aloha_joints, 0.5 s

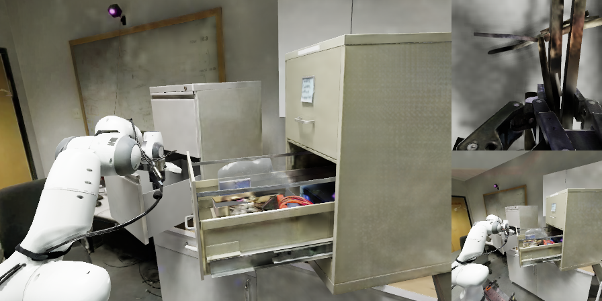R joints 24 34 8 -81 -4 113 -121, 617 347 139, -3 -1 -100, -45 -89 2, 27. Camera -174 -568 662, 81 54 -24, 54 -84 -6
[0.412, 0.596, 0.133, -1.412, -0.073, 1.979, -2.115, 0.33]

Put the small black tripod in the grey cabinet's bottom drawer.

[0.419, 0.598, 0.127, -1.409, -0.079, 1.978, -2.102, 0.66]
